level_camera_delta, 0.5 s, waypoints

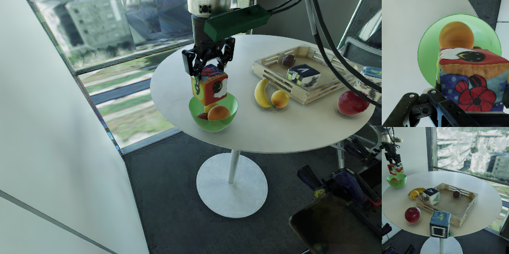R 30 276 451, 0 100 1, -86 0 -51, 70. Camera 444, -6 71 70, 100 8 0

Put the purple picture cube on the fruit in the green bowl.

R499501502499500500465
